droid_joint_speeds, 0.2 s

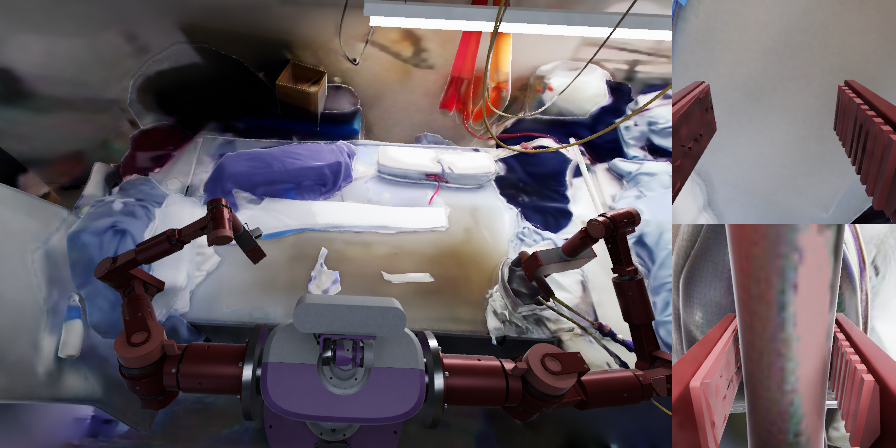R joints 163 -8 -135 -104 95 119 10, 336 -590 147, -2 -1 -100, 22 -98 0, 32. L joints 28 56 -34 -120 -74 109 -26, 388 281 129, 9 -11 -99, -75 -67 1, 49. Camera -99 28 1179, 49 0 -87, 4 -100 3

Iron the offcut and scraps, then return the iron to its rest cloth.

[0.06, 0.05, -0.07, -0.02, 0.03, -0.01, -0.02, 1.00, 0.00, 0.00, 0.00, 0.00, 0.00, 0.00, 0.00, 0.46]
